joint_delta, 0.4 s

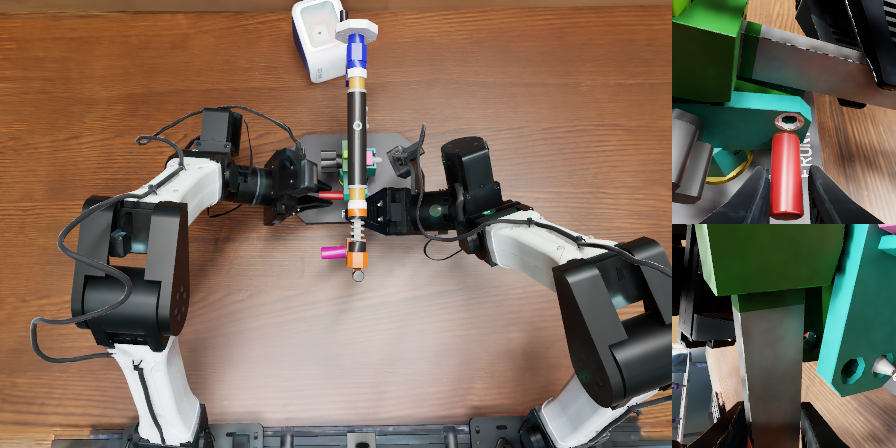R joints 17 106 48 10 -57 30, 327 4 89, 10 91 -40, 25 -41 -88, 26. L joints -6 120 69 -24 64 74, 368 55 64, 1 -91 -42, -100 0 -2, 20. Camera 49 44 896, 31 -1 -95, -2 -100 0

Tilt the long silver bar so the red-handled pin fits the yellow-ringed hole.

R498499498504502504520 L500501505500500496520
